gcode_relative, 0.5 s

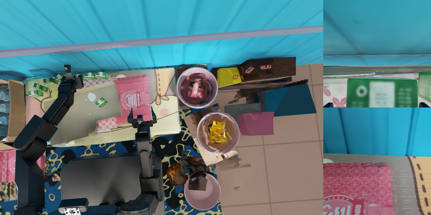R 447 -227 171, 94 1 -34, 2 -100 3, 99. L 662 139 86, 54 0 -84, -1 -100 -1, 57. Camera 342 -328 1377, 9 0 -100, -8 -100 -1

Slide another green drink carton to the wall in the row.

T2 G91 G1 X-25.7 Y56.4 Z30.4 A0.5 B-5.7 C12.5 S57.7
